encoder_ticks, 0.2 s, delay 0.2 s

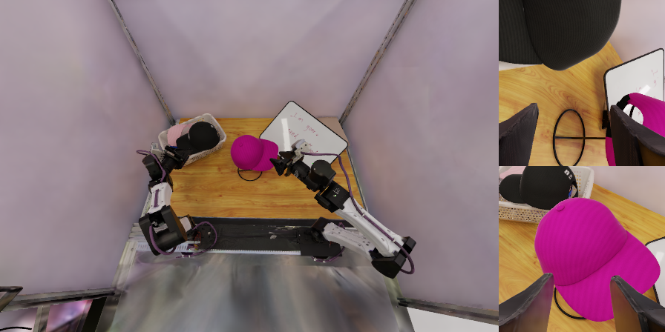R joints 44 45 49 -5 1 0, 235 -88 340, 74 68 -2, 68 -74 0, 43. L joints 28 65 33 14 41 -51, 342 337 200, 94 -24 -23, 9 -49 87, 52. Camera -175 4 953, 51 3 -86, 2 -100 -2
2552,2563,2606,1993,2063,2052,43,2366,2783,2421,2207,2511,1465,52

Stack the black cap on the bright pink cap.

2552,2563,2606,1993,2063,2052,42,2412,2866,2491,2159,2451,1530,53
